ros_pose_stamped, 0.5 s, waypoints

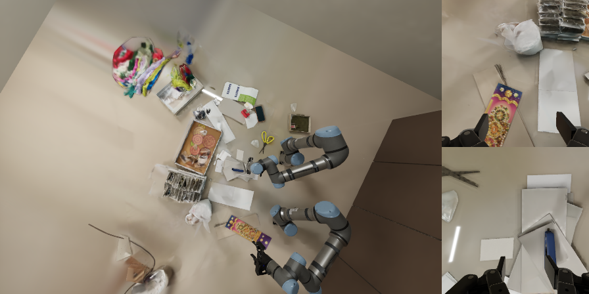R 428 -204 207, 0 0 -100, 7 100 0, 55. L 378 364 423, 48 -1 -88, -1 -100 1, 88. Camera 680 -280 1434, 1 -4 -100, -99 -12 0
right_pose: {position: {x: 0.4282, y: -0.2043, z: 0.2069}, orientation: {x: -0.033, y: -0.999, z: 0.001, w: 0.001}}
right_gripper: {position: 0.0549}
left_pose: {position: {x: 0.3784, y: 0.3640, z: 0.4228}, orientation: {x: 0.969, y: -0.002, z: 0.248, w: 0.005}}
left_gripper: {position: 0.0876}

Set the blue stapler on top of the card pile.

finished: true
